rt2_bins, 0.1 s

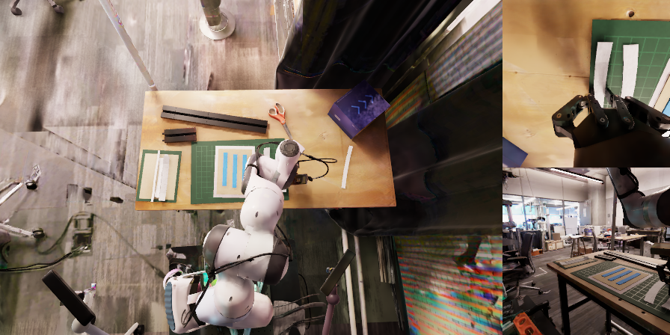R 525 -212 16, 0 0 -100, -3 100 0, 26. Camera 225 -60 1308, 24 -1 -97, -3 -100 0

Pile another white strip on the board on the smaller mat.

0 128 128 137 128 128 128 254
